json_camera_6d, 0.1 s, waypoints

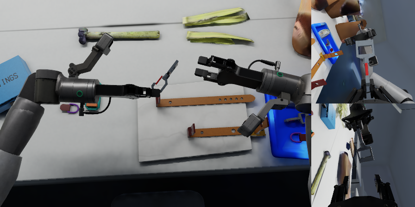R 109 -87 629, -96 -25 11, -1 -34 -94, 52. L 3 -24 614, 100 4 -2, -2 -6 -100, 7. Camera 850, 0 -28 -96
{"right": {"position": [0.109, -0.087, 0.629], "rotation": [-0.275, 0.907, -0.319, -0.014, -0.335, -0.942], "gripper": 0.052}, "left": {"position": [0.003, -0.024, 0.614], "rotation": [0.041, -0.998, 0.057, -0.023, -0.058, -0.998], "gripper": 0.007}}

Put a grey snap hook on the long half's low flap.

{"right": {"position": [0.098, -0.085, 0.623], "rotation": [-0.164, 0.975, -0.150, -0.009, -0.153, -0.988], "gripper": 0.052}, "left": {"position": [0.000, -0.025, 0.617], "rotation": [0.042, -0.998, 0.055, -0.007, -0.055, -0.998], "gripper": 0.000}}
